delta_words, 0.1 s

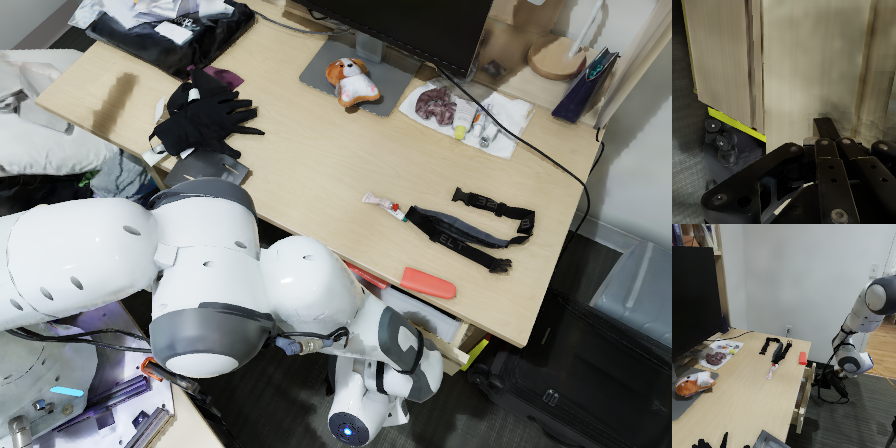R 147 1092 264, 36 72 59, 36 -69 62, 0. Camera 931, 0 89 45, 100 0 0

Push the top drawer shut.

R right 21 down 6 away 39 tipaway 4 tipright 1 open 1
